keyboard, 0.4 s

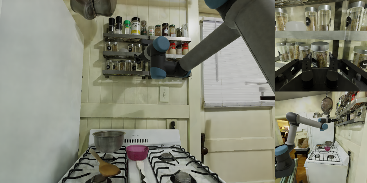R 14 -281 903, -34 0 94, 94 -1 34, 41. Camera 277, 0 -9 100, 100 -1 0

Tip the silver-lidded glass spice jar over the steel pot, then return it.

> d2 r1 w19 x40
